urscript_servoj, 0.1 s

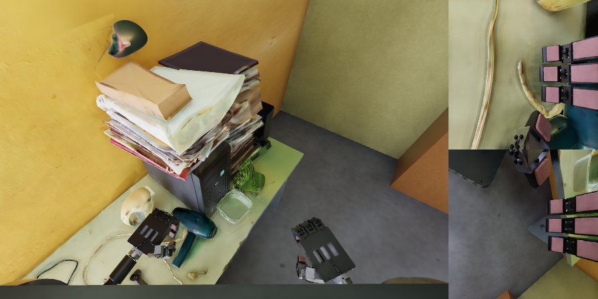R joints 100 -59 -157 -94 -89 45 104, 364 -289 146, 30 78 -55, 89 -44 -14, 48, tips -26 91 161, -30 138 166, -36 162 144, -32 181 117. L joints 65 86 166 24 130 -57 2, 456 230 27, 5 -94 -35, -94 -16 29, 32, tips -22 -99 155, -33 -129 147, -40 -150 124, -39 -170 99. Torso joints 112. Base. Camera 110 -1 1000, 67 0 -75, 0 -100 0
servoj([1.7444, -1.0240, -2.7447, -1.6367, -1.5565, 0.7773, 1.8119]) # right
rq_move(151) # right
set_thumb([-0.026, 0.091, 0.161]) # right
set_index([-0.030, 0.138, 0.166]) # right
set_middle([-0.036, 0.162, 0.144]) # right
set_ring([-0.032, 0.181, 0.117]) # right
servoj([1.1399, 1.4947, 2.8891, 0.4125, 2.2649, -0.9865, 0.0328]) # left
rq_move(187) # left
set_thumb([-0.022, -0.099, 0.155]) # left
set_index([-0.033, -0.129, 0.147]) # left
set_middle([-0.040, -0.150, 0.124]) # left
set_ring([-0.039, -0.170, 0.099]) # left
set_torso([0.112])
set_base([0.000, 0.000, 0.0000])

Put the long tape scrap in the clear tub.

rq_move(153) # right
set_thumb([-0.027, 0.091, 0.161]) # right
set_index([-0.030, 0.139, 0.166]) # right
set_ring([-0.031, 0.182, 0.118]) # right
servoj([1.1208, 1.5922, 2.8892, 0.1676, 2.3351, -1.0878, -0.0987]) # left
rq_move(189) # left
set_thumb([-0.022, -0.099, 0.156]) # left
set_middle([-0.039, -0.149, 0.123]) # left
set_ring([-0.038, -0.171, 0.099]) # left
